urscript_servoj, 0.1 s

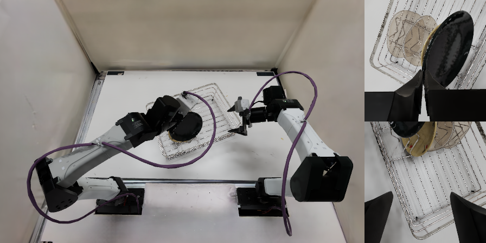R joints 0 78 62 -54 -62 -87, 277 -172 193, 16 88 -45, 96 -3 28, 85. L joints -52 74 72 -38 -18 7, 256 60 248, 68 -40 -61, -66 -69 -28, 5. Camera -120 23 855, 51 1 -86, 0 -100 -1
servoj([0.0045, 1.3594, 1.0746, -0.9472, -1.0856, -1.5162]) # right
rq_move(1) # right
servoj([-0.9036, 1.2846, 1.2530, -0.6662, -0.3065, 0.1206]) # left
rq_move(241) # left

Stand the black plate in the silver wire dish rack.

servoj([-0.0202, 1.3709, 1.1029, -1.0286, -1.1503, -1.5854]) # right
servoj([-0.9192, 1.2673, 1.2232, -0.5702, -0.3833, 0.1648]) # left
rq_move(255) # left
